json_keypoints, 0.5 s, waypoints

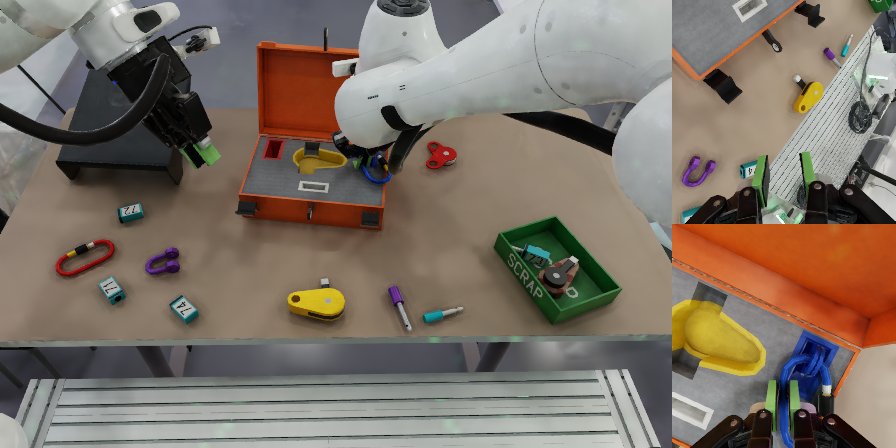R 584 -63 78, 21 9 -97, 31 -95 -3, 8. L 436 184 215, -31 -51 -80, -47 -65 59, 28. Camera -135 12 713, 66 -3 -75, -2 -100 2
{"right": {"points": [558.6, -74.0, 195.3, 579.5, -49.7, 78.8, 588.0, -75.9, 78.1]}, "left": {"points": [473.5, 245.1, 310.9, 425.0, 168.5, 228.8, 447.7, 199.4, 200.4]}}

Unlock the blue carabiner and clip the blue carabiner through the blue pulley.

{"right": {"points": [565.1, -55.4, 193.4, 592.5, -45.0, 76.7, 591.4, -64.9, 76.3]}, "left": {"points": [472.9, 244.7, 311.5, 424.8, 168.3, 228.9, 447.7, 199.7, 200.5]}}
